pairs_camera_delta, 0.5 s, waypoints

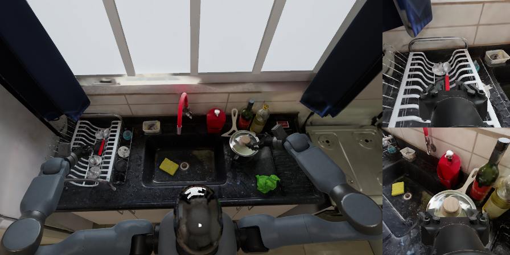R 331 73 1183, -43 1 90, 74 -56 36, 85. L -557 103 1191, 6 -24 97, 100 8 -4, 32. Camera 1232, 0 -54 -84

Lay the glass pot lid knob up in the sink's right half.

R: position x=-18 y=-2 z=+39 rotation rx=+0.0 ry=+0.0 rz=+0.1 grip=+1 | L: position x=+0 y=+0 z=+0
